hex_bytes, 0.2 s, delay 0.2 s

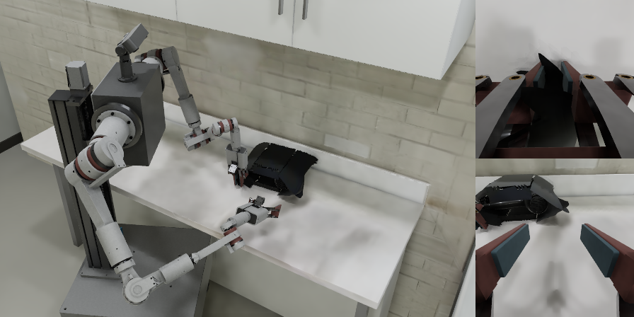R 126 1179 1418, 51 36 78, 84 1 -55, 63. L 5 1262 1662, 6 99 12, -89 0 45, 19. Camera 1290, 0 56 83, 100 0 0

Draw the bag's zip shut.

8008008008008008002D97F582C802800800800FFF
